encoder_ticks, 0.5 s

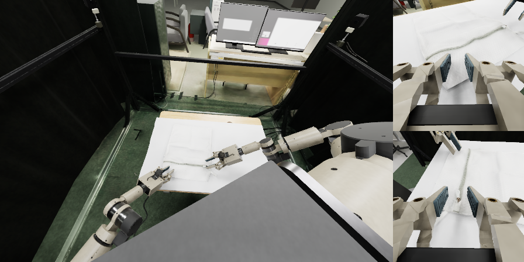R joints 143 -31 -15 105 -4 2 -131, 356 -258 55, 30 73 -62, 92 -38 0, 34. L joints -91 -108 147 -80 7 38 8, 425 -56 33, 39 -72 -57, -88 -47 0, 25. Base. Head -27 52. Camera 117 -23 743, 54 -32 -78, -46 -89 5
3671,1694,1878,3247,1999,2065,561,34,1013,816,3717,1137,2130,2480,2143,25,0,0,2048,1741,2638

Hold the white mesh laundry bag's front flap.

3633,1629,1908,3184,2005,2062,550,34,1015,819,3710,1163,2125,2450,2150,24,0,0,2048,1742,2638
